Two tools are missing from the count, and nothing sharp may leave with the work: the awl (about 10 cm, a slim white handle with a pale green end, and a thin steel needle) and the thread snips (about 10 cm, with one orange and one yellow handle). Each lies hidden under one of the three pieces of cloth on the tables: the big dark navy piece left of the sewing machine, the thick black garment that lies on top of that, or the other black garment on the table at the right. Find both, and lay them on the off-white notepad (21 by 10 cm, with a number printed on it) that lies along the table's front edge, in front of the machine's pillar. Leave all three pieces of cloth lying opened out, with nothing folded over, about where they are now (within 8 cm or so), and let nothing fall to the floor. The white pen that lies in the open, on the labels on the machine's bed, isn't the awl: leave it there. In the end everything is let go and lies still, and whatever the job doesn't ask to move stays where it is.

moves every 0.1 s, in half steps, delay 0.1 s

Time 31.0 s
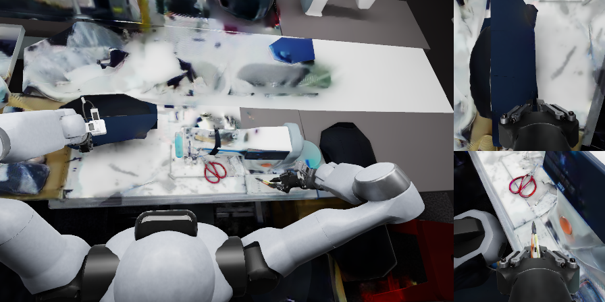C564 R594768335457589517540502592019e612622284 L414747358491596526528527408010e411602285

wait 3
L502510493e499502503
L509534476e496510514
L520566447e492520526
L529590416e489530537
L534598395e487536542
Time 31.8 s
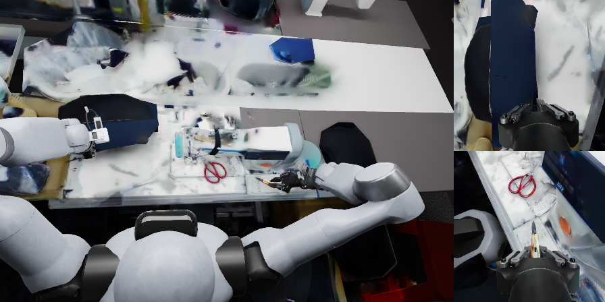C564 R594768336457589517540502592019e612622284 L416755353491596528528529409010e410605288

L536592382e488540544
L536580374e486542541
L532562382e489538535
L526542401e490532527
L516524435e493520517
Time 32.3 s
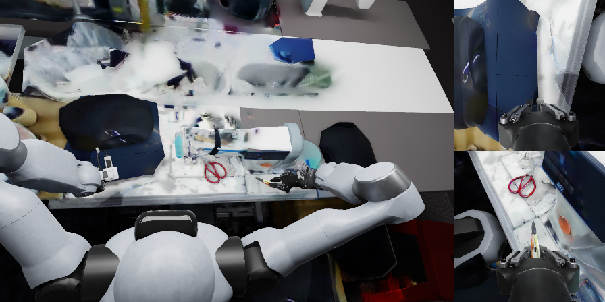C564 R594768336457589517540502592019e612622284 L423773328490596527528529408010e407614298

L509512465e496508508
L502504487
L502502493
L502502493
L503500495
L503500495
L501500496
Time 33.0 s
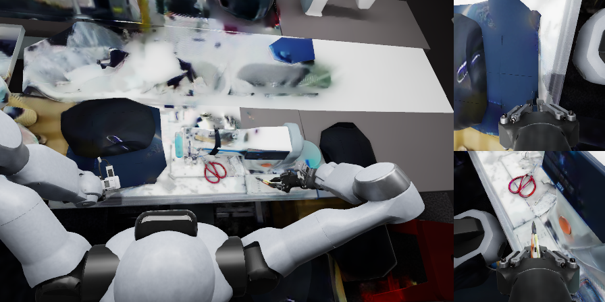C564 R594768336457589517540502592019e612622284 L424775323491596526528528408010e406616300

hold
hold
hold
R497512503 L500502500
R493522504 L500504500
R493528504 L500506500
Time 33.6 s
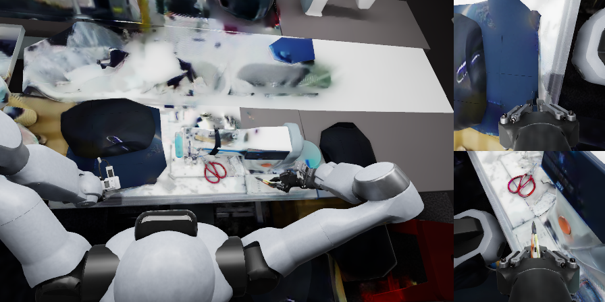C564 R594770336457589517540501592019e612623285 L425776322491596526528527408010e406616300

R493528504 L500506500
R493530504 L500506500
R491530505 L499506503
R493526504 L499506503
R495526504 L499510503
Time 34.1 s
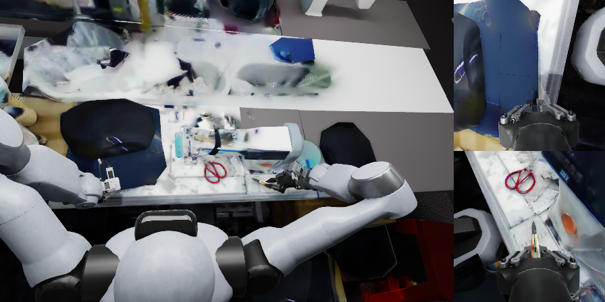C564 R592777337457589517540502592019e615629287 L425777321491596525528527408010e406618301

R498526501 L500514500
R499516498500500500517 L500520500
R500506500500500500517 L501522502
R499490498500500500519 L499514503500500500518
R501478496500500500509 L499504503500500500518
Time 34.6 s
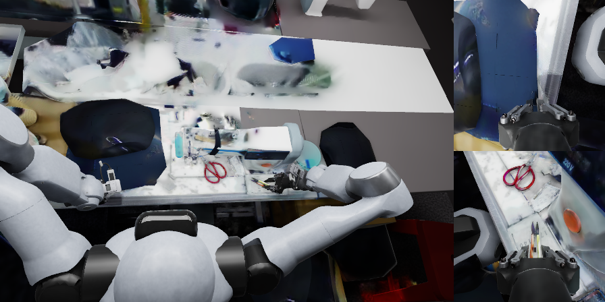C564 R592781338457589517540501592032e616632289 L425781321491596526528527408010e406621304

R497470492 L499500503500500500515
R495470491
R495480491 L499500504
R496486493499500503505 L499488504502500499518
R496486493499500503505 L499476504502500499517
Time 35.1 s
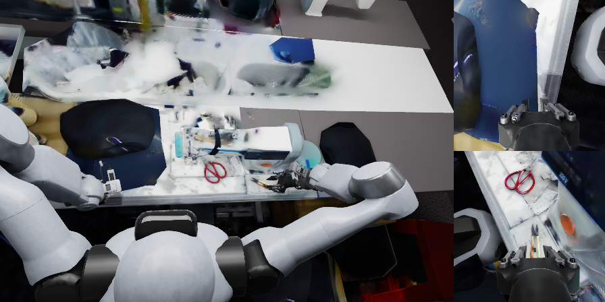C564 R592775337458589518540501591038e614627287 L425781321491596526528527408028e406621304

R498484494 L500470500500500500512
R496482493 L500468500
R496484493 L498468501
R496484493 L498468501
R496484493 L497470499
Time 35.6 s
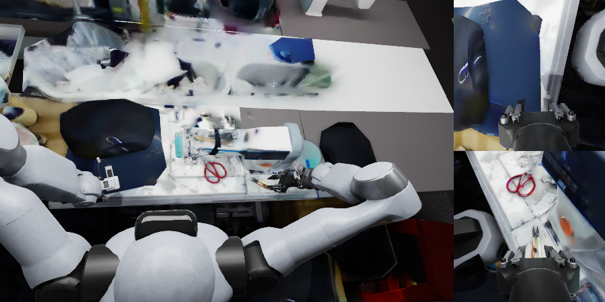C564 R593771337457589518540501591042e613624285 L425774322492596526528527408043e406614298

R496484493 L497470499
R496490493 L497480499
R496496495 L497492499
R496498495 L497500497
R496498495
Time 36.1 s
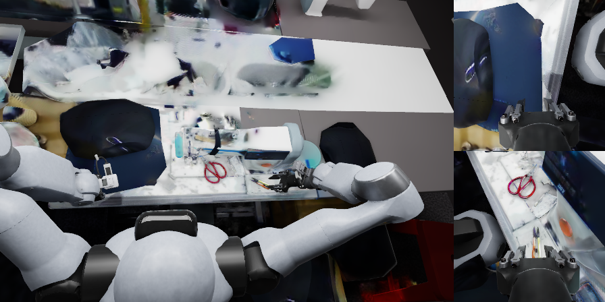C564 R593769336457589518540501591042e612622284 L425769322492596526528527408043e407610293

R496498495
R494498496
R497500497
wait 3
R520504508499506496500e499500503
R573512530498524488500e499506509
R649520555497546478500e499512517
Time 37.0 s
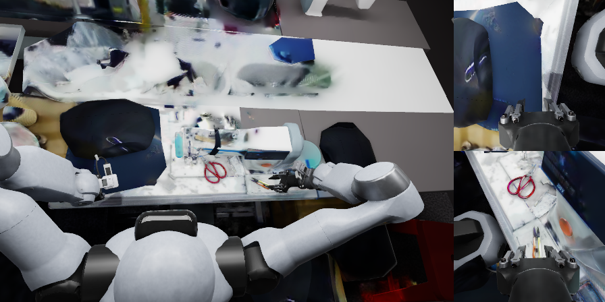C564 R595769337459589519544502590042e612623285 L425769321491596526528527408043e407609293

R717518566498564469500e500518525
R757508561499572465500e501522529
R769492546499574465500e501526529
R758474531501572466500e501526529
R724462519502562470500e500524525
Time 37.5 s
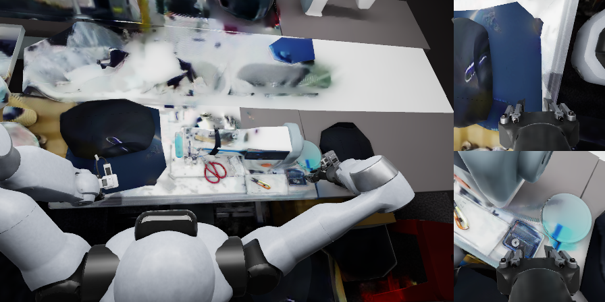C564 R649771350497595530586487550042e612627291 L425769321491596526528527408043e407609293

R671462507503546478500e500520519
R606472507504528486500e502514512
R547488501500512494500e501506504
R513498500
hold
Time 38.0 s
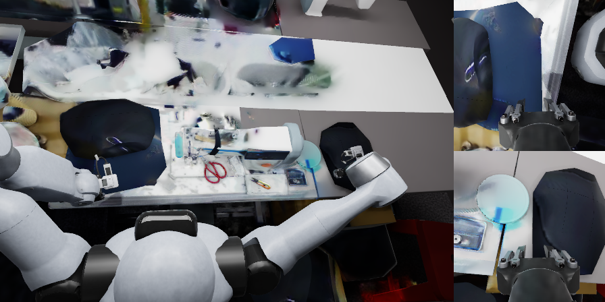C564 R678765352518594529594475523042e612631294 L425769321491596526528527408043e407609293

hold
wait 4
R508526510500500500496
R514554523
R517564524499502498500
R517558524
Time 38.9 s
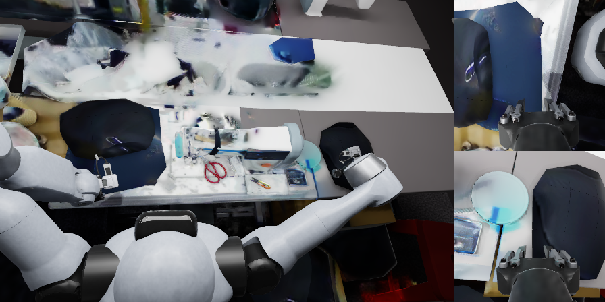C564 R680772355519594528594475523039e614637296 L425769321491596526528527408043e407609293

R515554525
R511534513
R504516507
R501512504
R501510502502502499461
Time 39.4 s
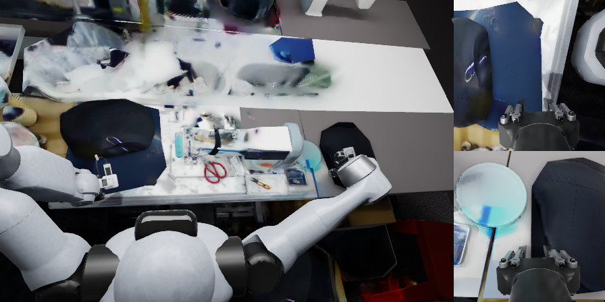C564 R682781358519594528594474522039e616646299 L425769321491596526528527408043e407609293

R500504500501502502461
R496502499501500502472
R500502500500500500491
R500500500500500500491
R499500498500500500491
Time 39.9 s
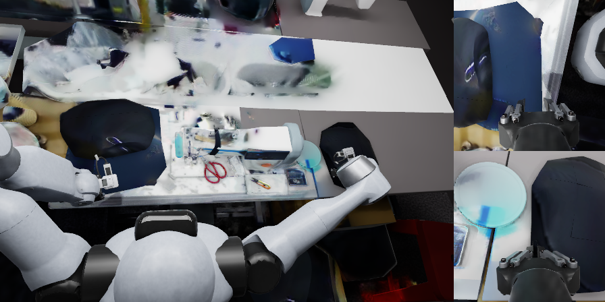C564 R682782358519594528594474522010e617646299 L425769321491596526528527408043e407609293

R509458501
R518414504
R518432509
R508474506
hold
